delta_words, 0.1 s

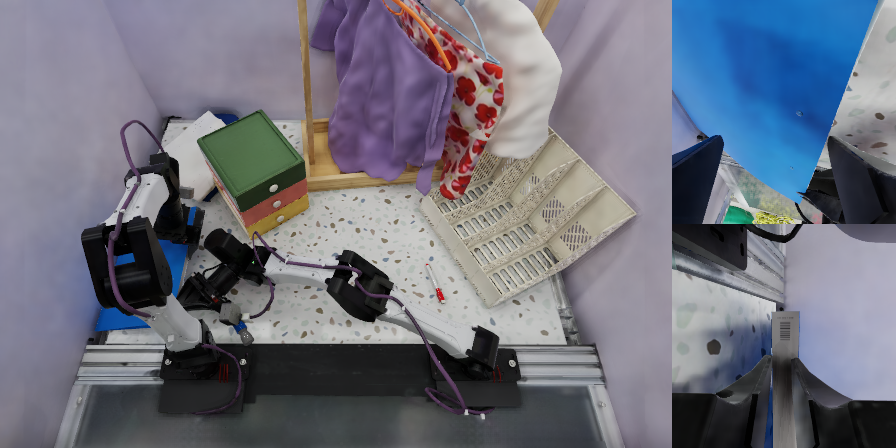R -362 902 280, -66 18 -72, -28 -96 1, 18. L -402 883 419, -24 97 -4, 97 24 1, 87. Camera 968, 0 87 49, 100 0 0

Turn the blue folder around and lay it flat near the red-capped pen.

R right 0 tipaway 0 close 18 L right 5 up 55 away 3 tipaway 3 ccw 1 tipleft 1
